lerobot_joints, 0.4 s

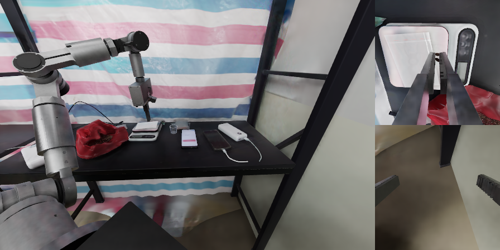R joints 99 -94 -104 -103 1 78 -6, 471 -152 -375, 55 19 -82, 34 -94 1, 92. L joints -69 51 52 -76 -132 100 38, 500 498 92, 9 2 -100, -82 -56 -9, 5. Torso joints 178. Base. Head 33 26. Camera 125 27 327, 76 50 -43, 55 -84 0
{"right_j1.pos": 99.3, "right_j2.pos": -94.3, "right_j3.pos": -103.9, "right_j4.pos": -103.0, "right_j5.pos": 1.5, "right_j6.pos": 77.8, "right_j7.pos": -6.3, "right_grip.pos": 100, "left_j1.pos": -69.2, "left_j2.pos": 50.9, "left_j3.pos": 52.2, "left_j4.pos": -76.3, "left_j5.pos": -132.3, "left_j6.pos": 99.8, "left_j7.pos": 37.6, "left_grip.pos": 6, "t1.pos": 178.1, "forward.pos": 0.0, "left.pos": 0.0, "turn_left.pos": 0.0, "pan.pos": 33.0, "tilt.pos": 26.0}

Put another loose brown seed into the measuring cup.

{"right_j1.pos": 99.3, "right_j2.pos": -94.3, "right_j3.pos": -103.9, "right_j4.pos": -103.0, "right_j5.pos": 1.5, "right_j6.pos": 77.8, "right_j7.pos": -6.3, "right_grip.pos": 100, "left_j1.pos": -59.4, "left_j2.pos": 62.8, "left_j3.pos": 49.4, "left_j4.pos": -68.5, "left_j5.pos": -136.8, "left_j6.pos": 92.2, "left_j7.pos": 34.8, "left_grip.pos": 0, "t1.pos": 178.1, "forward.pos": 0.0, "left.pos": 0.0, "turn_left.pos": -0.2, "pan.pos": 33.0, "tilt.pos": 26.0}
